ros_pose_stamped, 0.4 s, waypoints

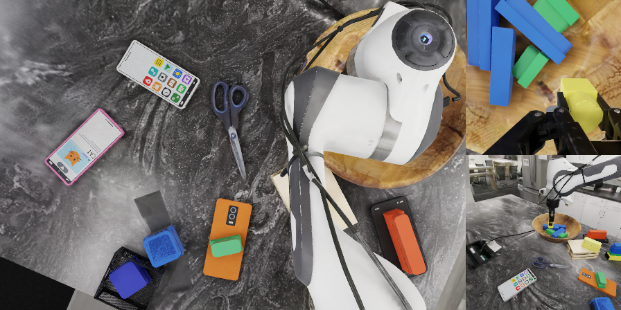R 674 24 141, 2 -3 -100, -52 85 -4, 31. Camera 499 204 972, -1 -1 -100, 25 -97 0
pose: {position: {x: 0.6742, y: 0.0244, z: 0.1411}, orientation: {x: -0.269, y: 0.963, z: -0.018, w: 0.006}}
gripper: {position: 0.0314}

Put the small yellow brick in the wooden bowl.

pose: {position: {x: 0.7270, y: -0.0359, z: 0.1155}, orientation: {x: -0.225, y: 0.974, z: 0.003, w: -0.001}}
gripper: {position: 0.0002}
